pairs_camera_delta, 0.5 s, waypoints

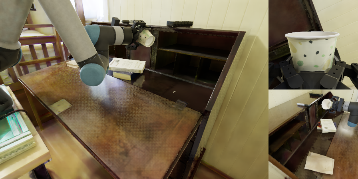R 54 -267 681, 77 -22 60, 31 -68 -66, 74. Camera 294, 2 -88 -47

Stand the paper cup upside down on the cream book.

position x=-15 y=+78 z=-4 rotation rx=-25.0 ry=+5.5 rz=-17.7 grip=+1
